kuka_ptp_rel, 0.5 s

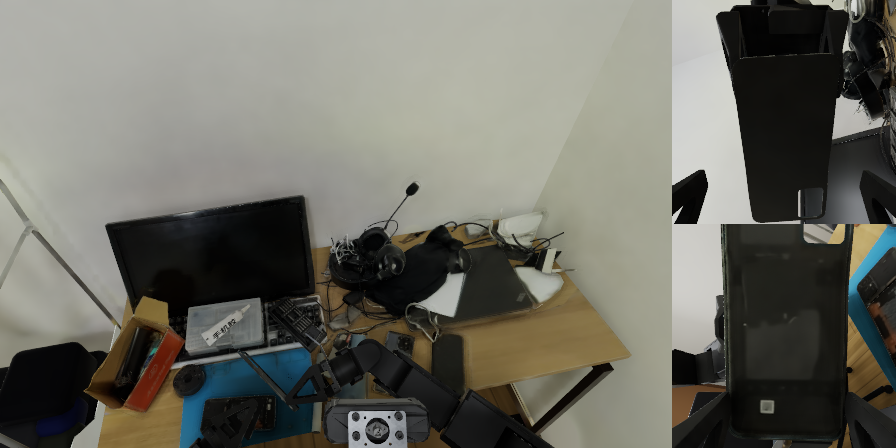R joints -24 12 53 -88 -98 11 65, 272 120 146, -42 89 -19, 41 -1 -91, 69. L joints -27 -24 -3 98 -74 42 34, 259 194 147, 68 -69 24, 37 4 -93, 94. Camera -24 31 946, 69 0 -72, -1 -100 -1

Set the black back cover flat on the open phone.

R: PTP_REL {A1 0.91, A2 0.08, A3 -0.54, A4 -0.36, A5 -0.82, A6 -0.09, A7 -0.29}
R: GRIP(58.0)
L: PTP_REL {A1 1.69, A2 1.00, A3 -0.82, A4 0.92, A5 -1.44, A6 -2.40, A7 -0.78}
L: GRIP(94.0)
